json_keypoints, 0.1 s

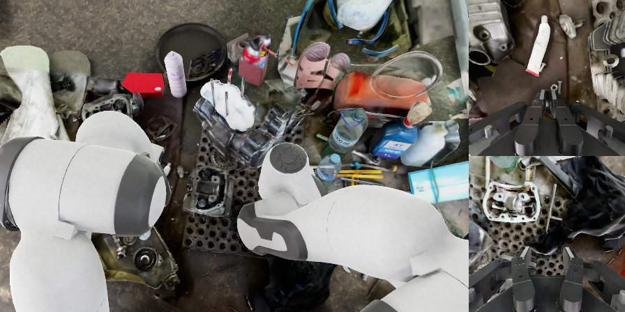R 338 -103 207, -1 -1 -100, -99 -14 1, 48. L 408 237 80, 0 -1 -100, -27 -96 0, 7. Camera 60 8 1182, 40 -1 -92, 2 -100 2
{"right": {"points": [338.3, -102.0, 326.6, 371.4, -97.9, 206.4, 303.8, -107.4, 206.8]}, "left": {"points": [407.8, 237.3, 199.6, 404.4, 223.4, 79.7, 411.9, 249.8, 79.5]}}

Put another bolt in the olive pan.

{"right": {"points": [338.4, -101.9, 326.7, 371.5, -97.9, 206.5, 303.8, -107.5, 206.9]}, "left": {"points": [359.1, 275.4, 215.9, 359.4, 265.7, 95.9, 358.3, 285.7, 96.0]}}
